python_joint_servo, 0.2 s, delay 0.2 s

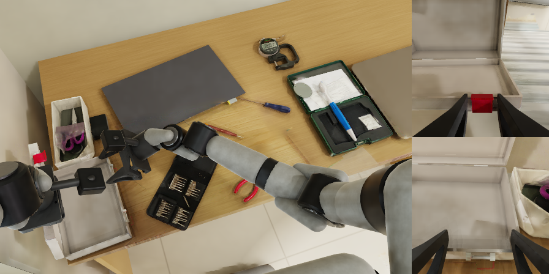R joints -13 2 -43 -77 -10 7 -55, 412 215 50, -11 88 -46, 99 13 2, 65. L joints -102 75 -114 -120 13 37 -52, 280 304 192, -1 12 -99, -99 -10 0, 30. Camera 27 74 851, 45 -12 -88, -25 -97 0
right.servo_j([-0.235, 0.040, -0.746, -1.351, -0.178, 0.122, -0.962])
right.gripper.move(0.065)
left.servo_j([-1.786, 1.309, -1.987, -2.098, 0.232, 0.649, -0.904])
left.gripper.move(0.030)

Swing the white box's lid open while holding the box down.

right.servo_j([-0.233, 0.054, -0.752, -1.343, -0.190, 0.135, -0.957])
right.gripper.move(0.064)
left.servo_j([-1.803, 1.369, -2.009, -2.046, 0.191, 0.564, -0.937])
left.gripper.move(0.024)
